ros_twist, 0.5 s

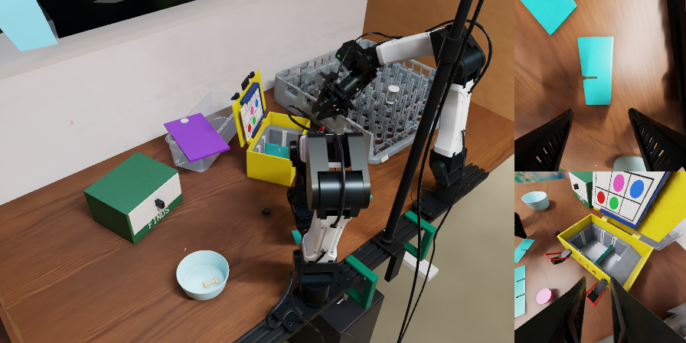R 378 -133 153, 26 76 -59, 95 -31 1, 29. L 149 138 53, 0 0 -100, -87 49 0, 72. Camera -356 698 881, 58 -48 -66, -63 -77 0

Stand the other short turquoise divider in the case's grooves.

right_twist: {linear: {x: 0.000, y: 0.000, z: 0.000}, angular: {x: 0.00, y: 0.00, z: 0.00}}
right_gripper: {position: 0.030}
left_twist: {linear: {x: 0.005, y: -0.007, z: -0.052}, angular: {x: 0.00, y: -0.02, z: 0.02}}
left_gripper: {position: 0.072}
